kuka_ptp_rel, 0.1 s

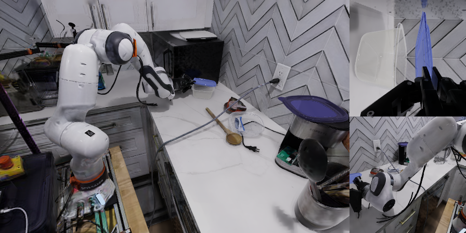R joints 36 23 -1 -113 -131 128 -122, 693 341 113, 99 -1 -10, 10 0 99, 9. Camera 112 -558 582, 36 74 -57, 90 -44 -1

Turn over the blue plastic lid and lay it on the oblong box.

PTP_REL {A1 0.04, A2 0.22, A3 0.00, A4 -0.12, A5 -0.16, A6 -0.24, A7 0.29}
GRIP(0.0)
